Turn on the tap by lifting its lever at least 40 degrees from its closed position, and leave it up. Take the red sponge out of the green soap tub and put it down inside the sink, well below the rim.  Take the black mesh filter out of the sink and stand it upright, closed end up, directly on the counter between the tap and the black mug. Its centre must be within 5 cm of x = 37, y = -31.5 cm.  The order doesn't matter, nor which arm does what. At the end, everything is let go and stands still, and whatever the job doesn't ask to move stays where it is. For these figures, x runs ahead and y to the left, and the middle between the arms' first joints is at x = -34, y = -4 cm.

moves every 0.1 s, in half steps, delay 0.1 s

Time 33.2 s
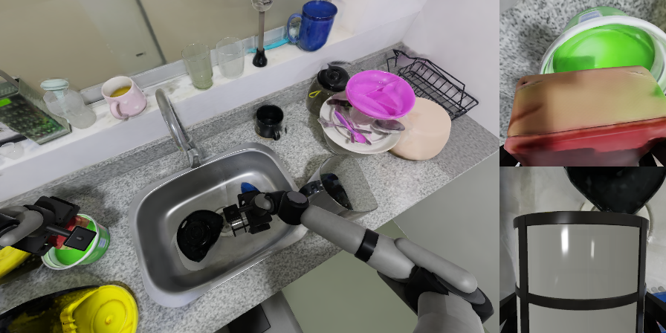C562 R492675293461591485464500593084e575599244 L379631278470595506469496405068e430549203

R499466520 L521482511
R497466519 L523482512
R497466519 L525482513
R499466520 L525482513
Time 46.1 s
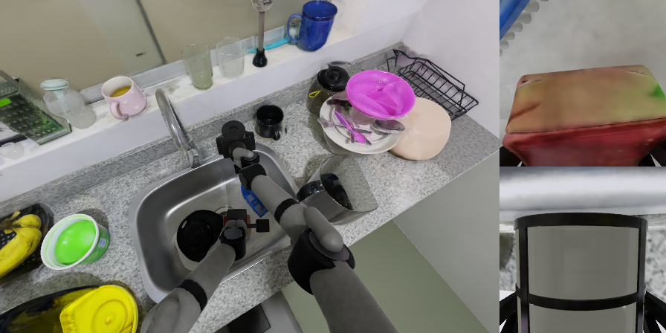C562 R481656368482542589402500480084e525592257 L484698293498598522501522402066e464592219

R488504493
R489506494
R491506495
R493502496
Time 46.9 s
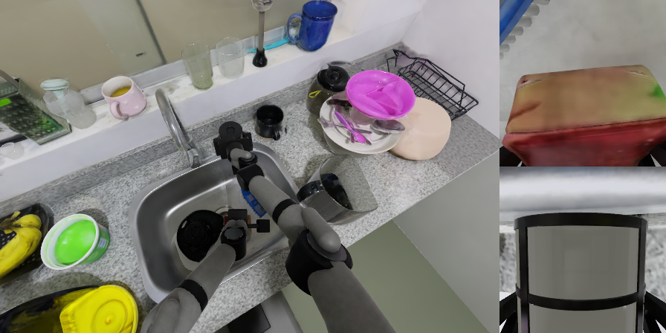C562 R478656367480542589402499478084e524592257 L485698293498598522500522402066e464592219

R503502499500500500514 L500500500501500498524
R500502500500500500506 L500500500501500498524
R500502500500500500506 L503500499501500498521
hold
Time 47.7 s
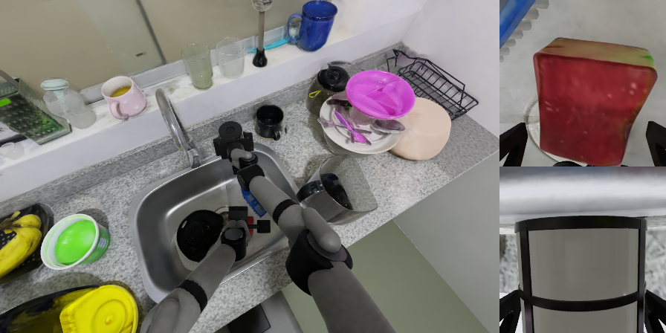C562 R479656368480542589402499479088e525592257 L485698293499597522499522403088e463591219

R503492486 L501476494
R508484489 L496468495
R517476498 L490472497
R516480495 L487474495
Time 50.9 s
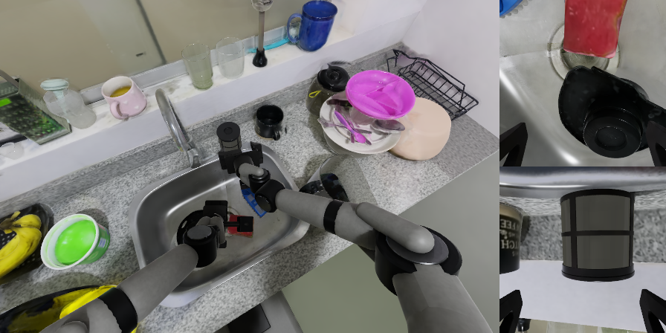C562 R486647349479542588403500477088e553579257 L470670289498597524499524403088e443565216

R505492498 L498492499
R505494498 L497492496
R506494497 L497492496
R505494496 L496490498
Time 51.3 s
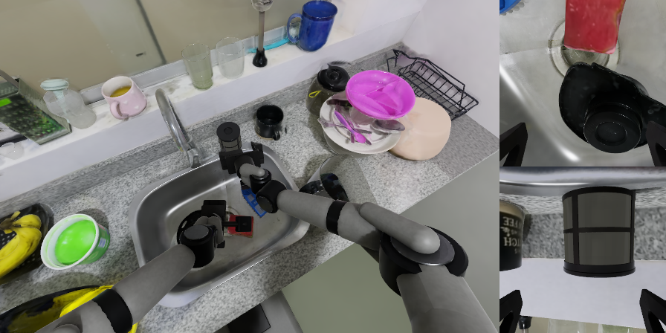C562 R487646348479542588403500477088e554578256 L469668289498597524499524403088e443564216

R505494498 L498492499
R504494500 L501496498
R504496500
L504500497
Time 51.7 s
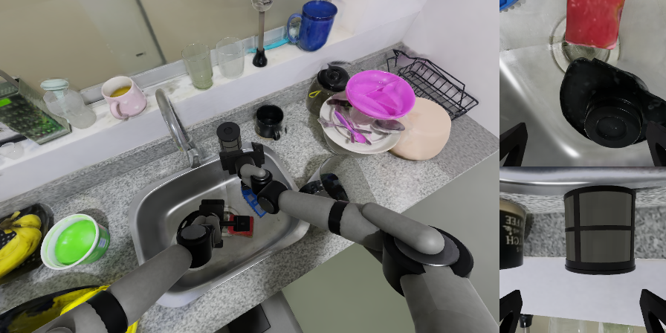C562 R487646348479542588403500477088e555577256 L468667289498597524499524403088e442563216

L505500498
L504500500
hold
hold
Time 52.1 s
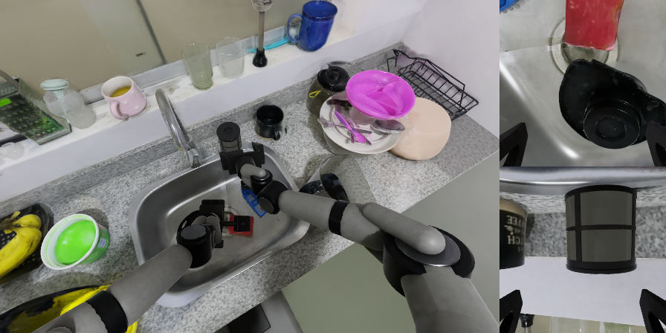C562 R487645348479542588403500477088e555577256 L469667289498597523500523403088e442563216

hold
hold
hold
hold
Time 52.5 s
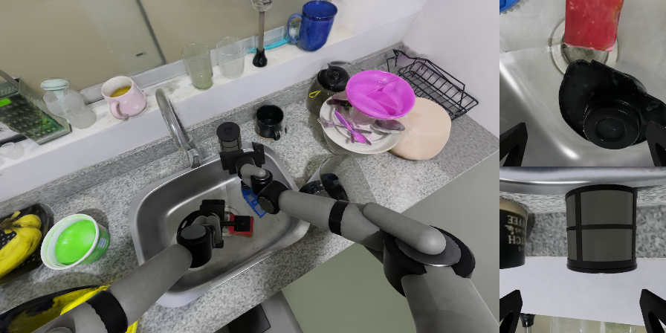C562 R487645348479542588403499478088e555577256 L469667289498597523500523403088e442563216

hold
hold
hold
hold
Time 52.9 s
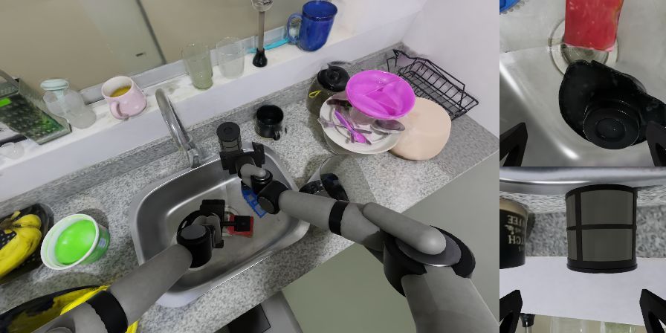C562 R487645348480542588403499478088e555577256 L469667289499597523500523403088e442563216

hold
hold
hold
hold
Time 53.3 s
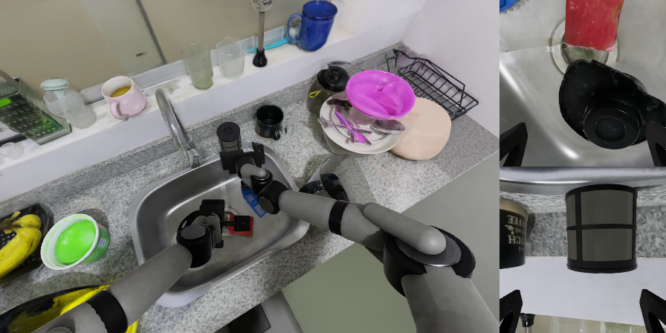C562 R487645348480542588403499478088e555577256 L469667289498597523500523403088e442563216

done
